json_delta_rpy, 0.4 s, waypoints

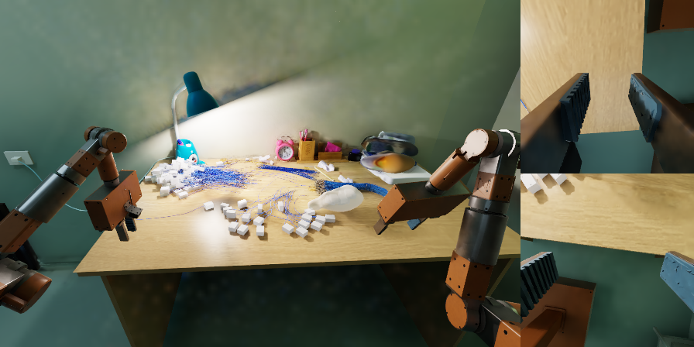R 548 -347 158, 37 7 -93, 18 -98 -1, 88. L 603 381 93, 0 0 -100, -100 6 0, 33. Base. Camera 51 3 574, 88 0 -47, 0 -100 0

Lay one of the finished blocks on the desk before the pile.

{"right": {"position": {"x": -0.1, "y": 0.2, "z": 0.0}}, "left": {"position": {"x": 0.0, "y": 0.0, "z": -0.1}, "rotation": {"roll": 0.0, "pitch": -0.1, "yaw": -0.1}}, "base": {"forward": 17.9, "left": -6.8, "turn_left": 0.6}}
